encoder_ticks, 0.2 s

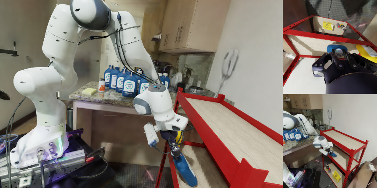R joints -64 20 16 -137 42 181 -51, 365 -465 -82, 33 -28 -90, 66 75 2, 38. Camera -196 -661 342, 75 61 -27, 66 -74 15
1322,2270,2235,494,2523,4110,1467,38

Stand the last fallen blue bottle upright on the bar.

1230,2262,2341,508,2564,4162,1427,0
